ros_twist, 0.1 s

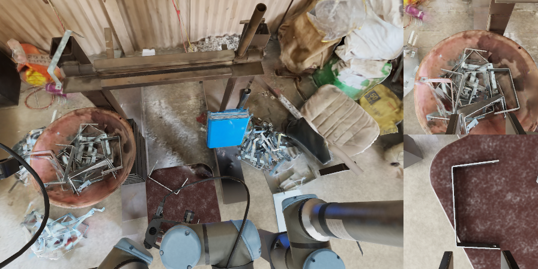R 156 51 561, 1 1 -100, 91 -42 0, 46. L 377 397 841, 47 -1 -88, 2 -100 2, 46. Camera 228 23 1286, 33 -11 -94, -16 -99 6

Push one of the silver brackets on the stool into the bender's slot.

right_twist: {linear: {x: 0.000, y: 0.000, z: 0.000}, angular: {x: 0.00, y: 0.00, z: 0.00}}
right_gripper: {position: 0.047}
left_twist: {linear: {x: 0.000, y: 0.000, z: 0.000}, angular: {x: 0.00, y: 0.00, z: 0.00}}
left_gripper: {position: 0.047}
